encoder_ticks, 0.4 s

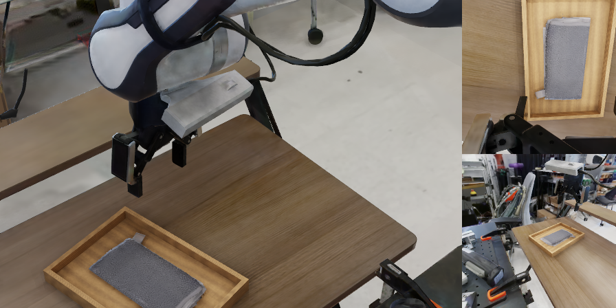R joints 8 30 -2 -107 7 137 -14, 628 86 192, -3 8 -100, -28 96 8, 90. Camera -75 484 910, 61 -46 -64, -60 -80 0
2141,2391,2026,825,2130,3603,1892,90

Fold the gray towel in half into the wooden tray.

2149,2381,2019,815,2124,3609,1903,90
